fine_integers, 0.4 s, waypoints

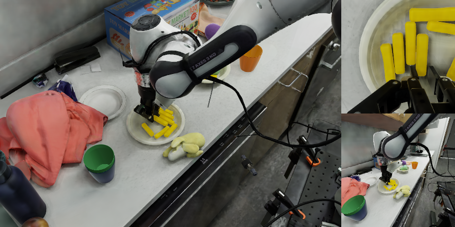R 640 84 14, 0 0 -100, 9 100 0, 20. Camera 247 611 802, 34 -55 -77, -86 -52 -1
63998,8445,1353,1461,31356,0,1986

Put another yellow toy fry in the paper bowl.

63951,8362,1551,1474,31356,1,2045
